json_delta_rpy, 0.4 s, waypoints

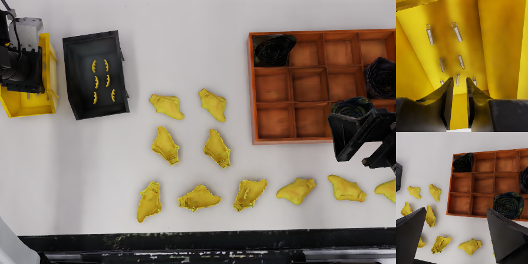R 289 -258 304, 88 22 -42, 11 -96 -27, 87. L 428 370 23, 25 -2 -97, -10 -99 -1, 18. Camera 155 -8 863, 19 0 -98, 0 -100 0

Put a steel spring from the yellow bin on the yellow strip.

{"right": {"position": {"x": 0.1, "y": 0.0, "z": 0.2}, "rotation": {"roll": 0.0, "pitch": -0.1, "yaw": 0.0}}, "left": {"position": {"x": -5.8, "y": -0.7, "z": -17.7}, "rotation": {"roll": 0.2, "pitch": 2.7, "yaw": 0.5}, "grip": 0.00}}
